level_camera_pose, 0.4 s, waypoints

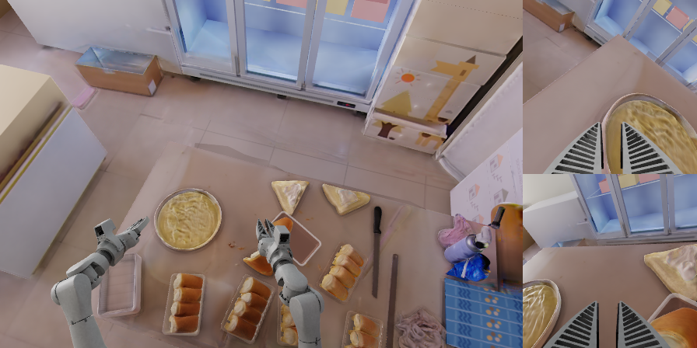R 5 1168 448, -27 53 81, 94 31 11, 22. L -464 1200 467, 20 62 76, 87 -47 15, 22. Camera 1294, 0 87 49, 100 0 0
R501792362473553581594531511022 L384800367520562576587453515022

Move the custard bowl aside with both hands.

R477797378463554576590542513022 L380799370520563575587453516022
